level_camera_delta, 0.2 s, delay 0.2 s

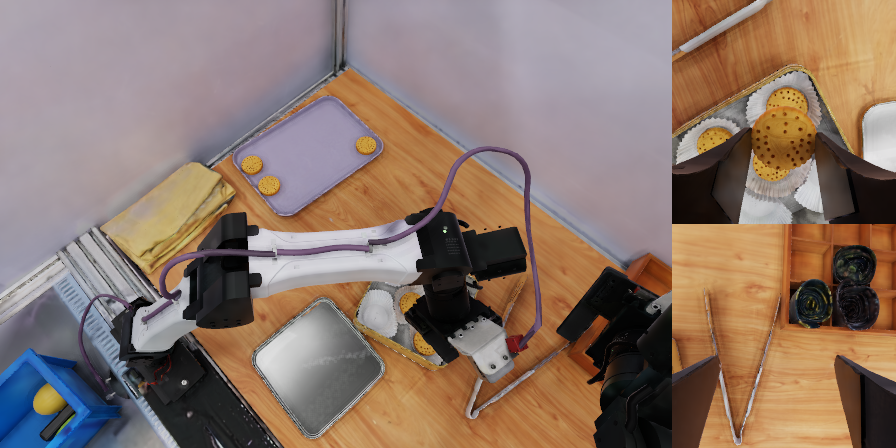R 361 490 82, 63 57 53, 73 -19 -66, 86. L 175 650 112, 30 82 -49, -85 0 -52, 47. Camera 764, 0 90 43, 100 0 0

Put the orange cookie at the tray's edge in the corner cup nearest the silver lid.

R500500500500500500500 L502514497499500502489
